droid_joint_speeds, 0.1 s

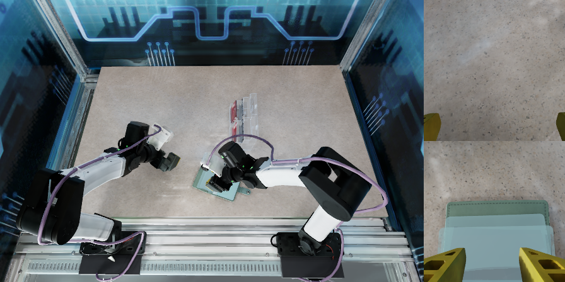R joints 48 94 38 4 -13 -16, 218 -1 32, 22 60 -77, 94 -35 0, 41. L joints -18 79 33 -4 13 14, 304 164 67, 51 -41 -76, -62 -79 0, 93. Camera -169 -12 933, 51 1 -86, 1 -100 -1

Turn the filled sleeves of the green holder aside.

[0.01, 0.12, 0.00, 0.12, 0.01, 0.01, 0.54, 0.00, 0.00, 0.00, 0.00, 0.00, 0.00, 0.00]
